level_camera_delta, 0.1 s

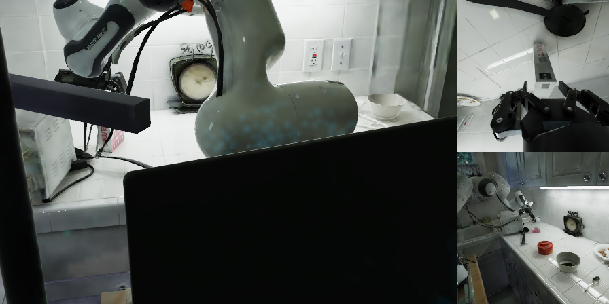R -346 506 1419, 9 88 46, -98 0 18, 77. Camera 648, 0 43 90, 100 0 0

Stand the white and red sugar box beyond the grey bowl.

R501499498500500500501
